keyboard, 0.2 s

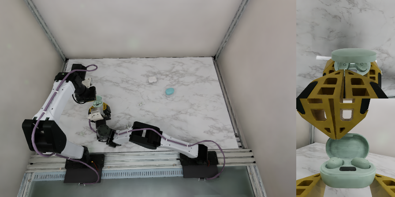R -273 833 429, -20 -13 97, 97 -16 18, 57. L -295 778 435, 12 98 16, 97 -15 17, 1. Camera 938, 1 87 50, 100 -1 0

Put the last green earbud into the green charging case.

R> x40
